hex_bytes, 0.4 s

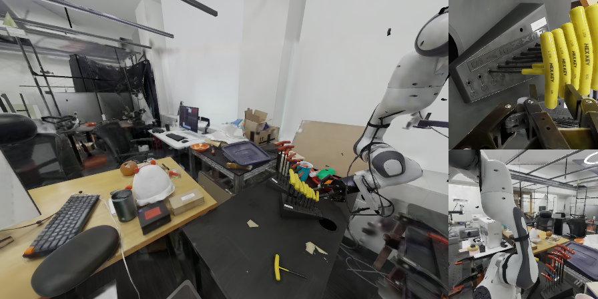R 472 451 577, -77 57 28, -44 -80 41, 31. Camera 565, 0 36 93, 100 -1 0

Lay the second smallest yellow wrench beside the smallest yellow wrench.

7F87F48067F97FB805AC5
